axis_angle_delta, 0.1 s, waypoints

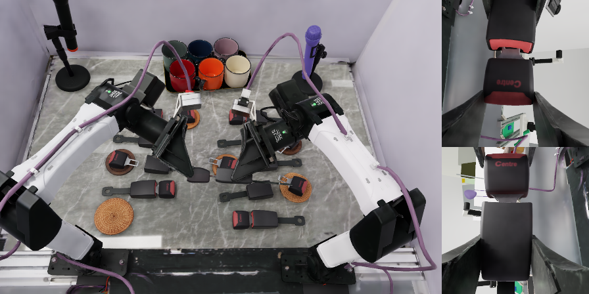R 138 -53 324, -41 89 -20, 39 -2 -92, 50. L 139 43 324, -42 -88 -22, -37 -5 93, 50. Camera -165 12 963, 49 -4 -87, 2 -100 6

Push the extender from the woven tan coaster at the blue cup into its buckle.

right position: -2.0 0.6 1.5; rotation: 0.59 0.40 0.70 6.0; gripper: 0.6
left position: -1.3 -0.6 1.5; rotation: -0.84 -0.18 -0.50 7.0; gripper: 0.8
